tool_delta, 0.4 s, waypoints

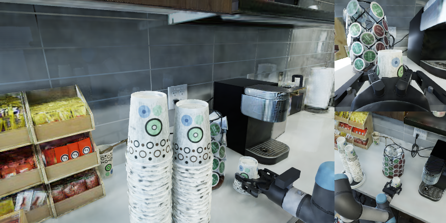R 273 444 614, -54 0 84, 84 0 54, 71. Camera 503, -1 31 95, 100 3 0

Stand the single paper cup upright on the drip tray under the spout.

R548539504492502545499
